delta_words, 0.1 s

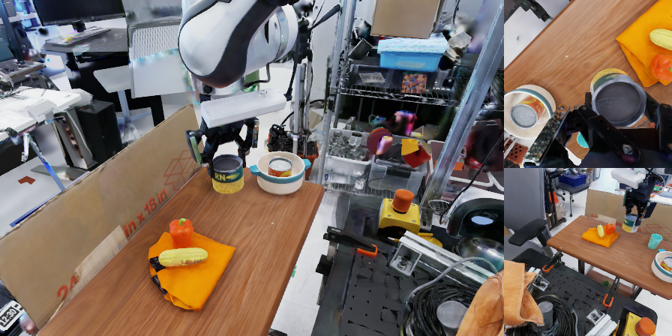R -50 373 553, 4 100 0, -89 3 -46, 65. Camera 531, 0 56 83, 100 0 0

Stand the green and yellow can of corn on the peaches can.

R right 51 away 71 ccw 2 tipleft 2 close 1
